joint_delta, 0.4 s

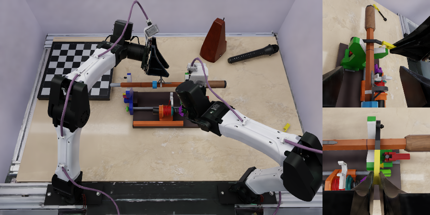R joints 46 76 52 -14 39 28, 316 -112 167, 87 0 -49, -1 -100 -2, 7. L joints -21 125 105 -19 73 4, 408 -24 198, -12 -97 -19, -84 0 55, 86. Camera -165 -13 957, 48 1 -88, 0 -100 -1

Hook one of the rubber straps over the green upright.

R505485451559519486493 L500500500500500500501
